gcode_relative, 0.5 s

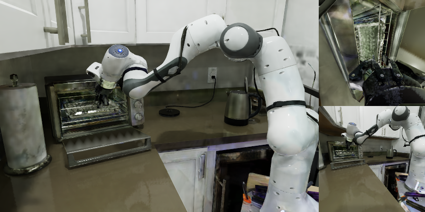R 802 -18 177, 62 -33 -72, -58 42 -69, 33. Camera 86 787 457, 43 -86 -27, -90 -44 0

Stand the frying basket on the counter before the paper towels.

G91 G1 X9.5 Y-3.3 Z-22.6
